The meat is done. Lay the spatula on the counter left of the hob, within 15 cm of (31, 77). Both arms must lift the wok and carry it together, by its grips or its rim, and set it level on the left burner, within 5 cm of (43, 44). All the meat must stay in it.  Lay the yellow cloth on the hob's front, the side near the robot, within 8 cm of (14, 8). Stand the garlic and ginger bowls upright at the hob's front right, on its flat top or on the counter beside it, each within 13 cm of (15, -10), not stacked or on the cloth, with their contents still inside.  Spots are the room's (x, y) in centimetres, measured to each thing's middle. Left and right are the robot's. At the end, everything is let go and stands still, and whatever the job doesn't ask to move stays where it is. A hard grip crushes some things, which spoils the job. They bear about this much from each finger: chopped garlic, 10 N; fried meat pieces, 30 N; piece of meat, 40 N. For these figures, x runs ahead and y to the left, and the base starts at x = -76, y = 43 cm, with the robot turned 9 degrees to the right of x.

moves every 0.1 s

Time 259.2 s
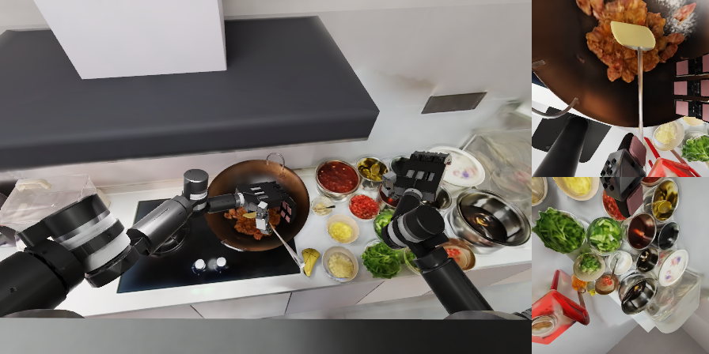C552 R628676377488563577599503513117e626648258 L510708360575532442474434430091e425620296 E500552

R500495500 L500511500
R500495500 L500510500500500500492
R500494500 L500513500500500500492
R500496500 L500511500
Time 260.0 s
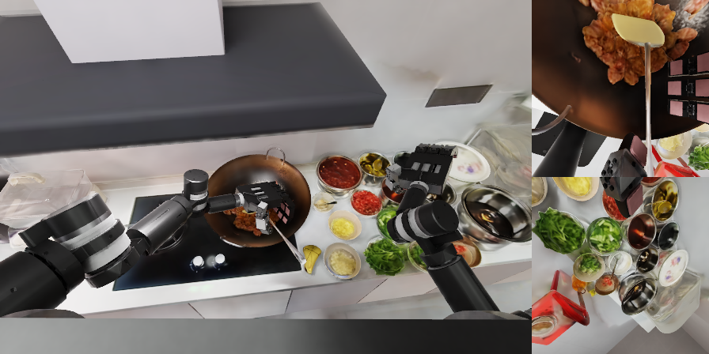C552 R628672374489562577599503512117e626652257 L510713358574532441473434430078e424625295 E500552

R500495499 L500513500500500500492
R500496500 L500511500
R500495500 L500510500500500500496
R501494500 L500513500
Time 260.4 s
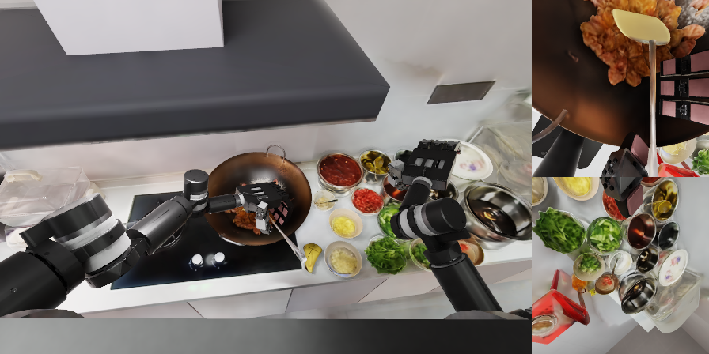C552 R625666377488563577599503512117e623651260 L507713360575532442474434430069e421624296 E500552

R500497500 L500511500
R500497500 L500510500500500500492
R500494500 L500511500500500500492
R500496500 L500511500
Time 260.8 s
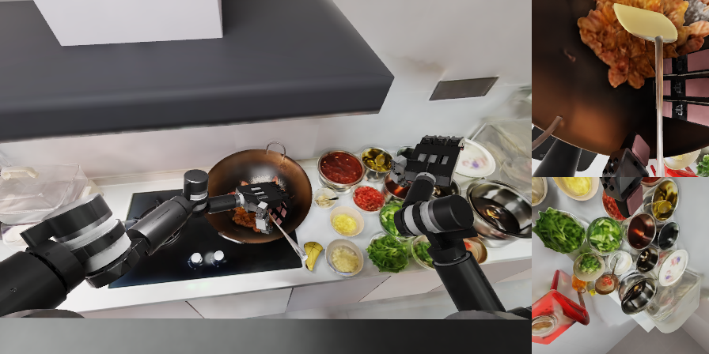C552 R628663376488562577599503513117e626651260 L509713358575532442474434429061e424625294 E500552

R500496500 L500510500500500500487
R500496500 L500510500500500500487
R500496500 L500509500
R500496499 L500506500
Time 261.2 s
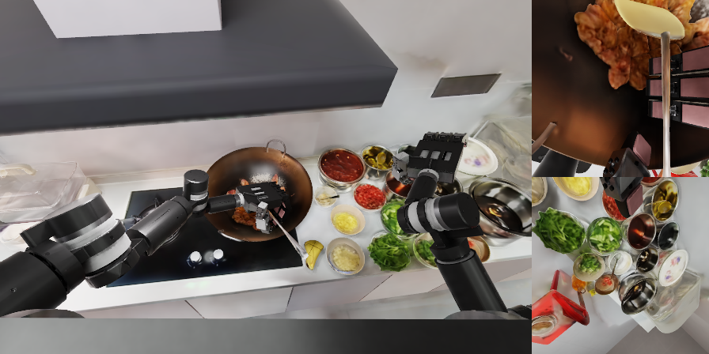C552 R626658381487562577599503514117e626650266 L508712362575533443475434429047e424624298 E500552

R500496500 L501506500500500500485
R500495500 L502506500500500500485
R500497500 L501505501
R500497500 L502502501500501499485
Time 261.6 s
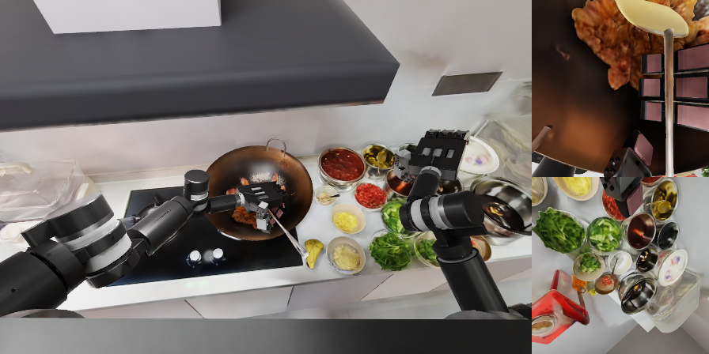C552 R622656379488563577599503513117e621650265 L504712361575532443474434429024e419624297 E500552

L504501502500500500486
R500498500 L504501502500500500486
R500497499 L504500502500500500484
R500498500 L502501502
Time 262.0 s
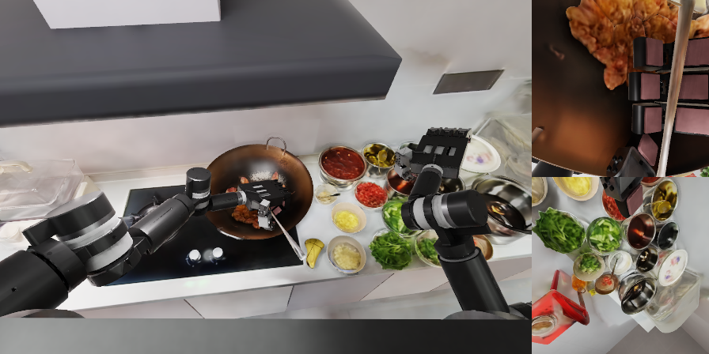C551 R624654378488562577599503512117e622649264 L508711362575532442474434429000e421623298 E500552

R500498500 L501494500e495497502
L501488500
R500497500 L499490500
L500495500
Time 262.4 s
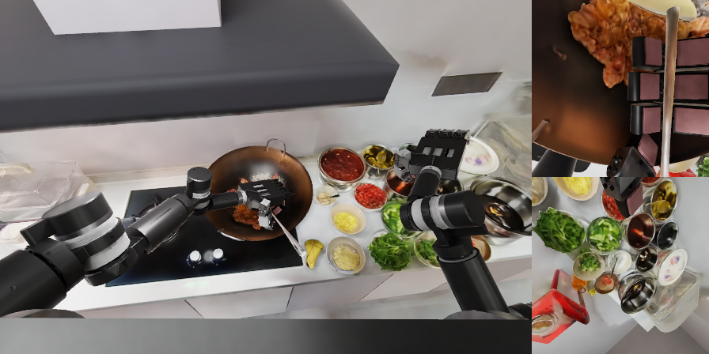C552 R622655379488563577599503513117e621649265 L506710362575532443474434429000e418623298 E500552

Le504498500
R500502500 Le509496500
L502499499
hold
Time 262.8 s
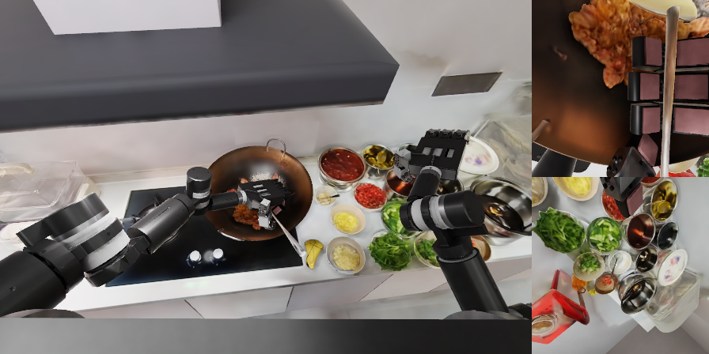C552 R622655379488563577599503513117e621649265 L506710362575532443475434429000e419623297 E500552

hold
hold
hold
hold
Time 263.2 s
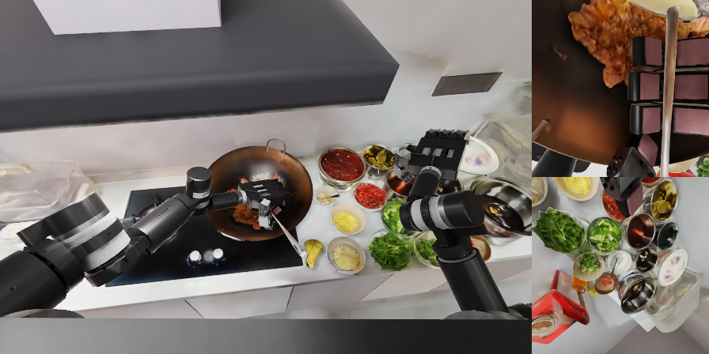C552 R622655379488562577599503513117e621649265 L506710362575532443475434429000e419623297 E500552

L501498496500502499500e499500500
L503496487500505497500e494503500
L504493477500509495500e486508498
L502488468500513492500e480512498
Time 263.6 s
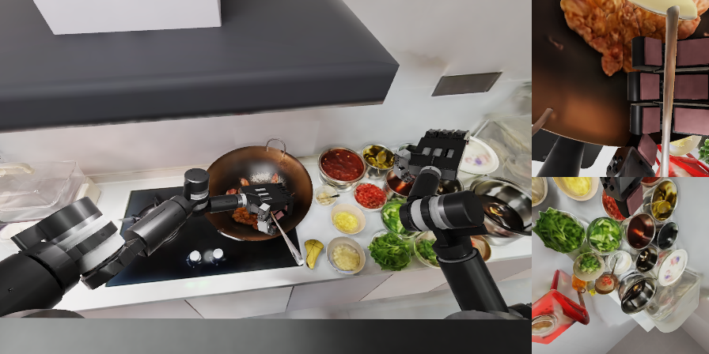C552 R622655379488562577599503513117e621649265 L507707354570528434462436433000e414626296 E500552

L498482462501517490500e474514496
L490479458504519490500e469517493
L480476457506519489500e464521488
L470475458508520489500e462519487
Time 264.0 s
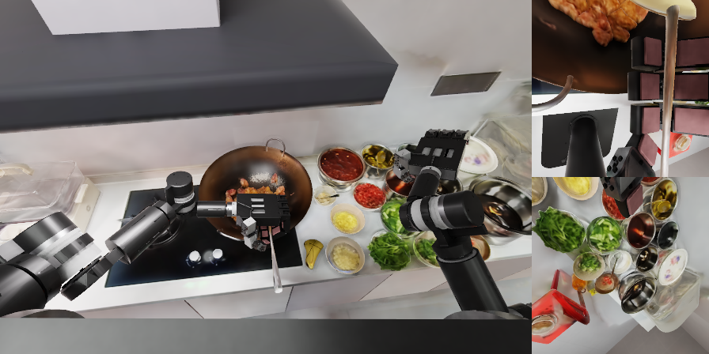C552 R622655379488562577599503513117e621649265 L502696335551523417434450445000e400634292 E500552

L458477460511520491500e460518485
L448481462512519493500e458517481
L440487465514519495500e459515480
L435492469515517498500e460512478
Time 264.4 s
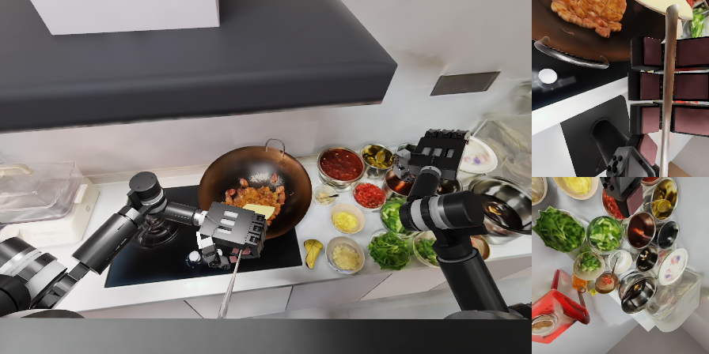C552 R622655379487562577599503513117e621649265 L481689320529535411416466459000e384640285 E500552

L434497472515515501500e462510477
L435501476514514503500e466507478
L440503480512512504500e470505481
L449504485510509504500e475503483
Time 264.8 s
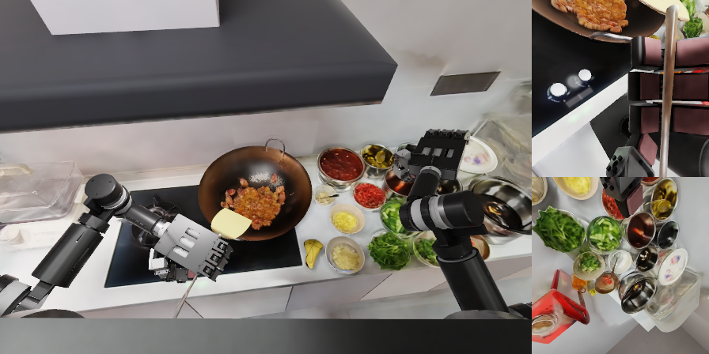C552 R622655379487562577599503513117e621649265 L453689309508555417409470471000e369644276 E500552

L462503489508507504500e482502487
L479501493504504502500e490501492
L493500498e496500497
hold
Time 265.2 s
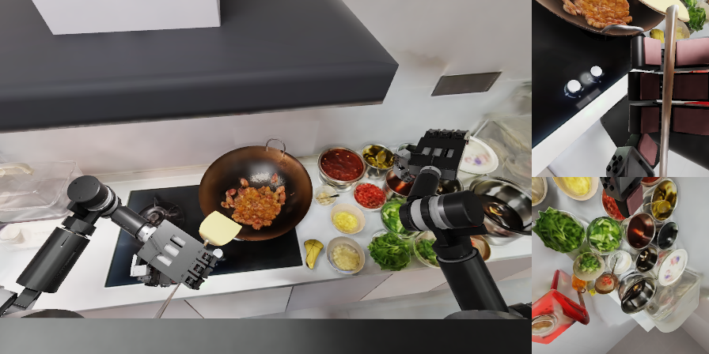C552 R622655379487562577599503513117e621649265 L442690306501561421409468475000e364644272 E500552

hold
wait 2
L497501501498496498500e495501494
L486505505493486494500e484503481
L467511512488473488500e471504464
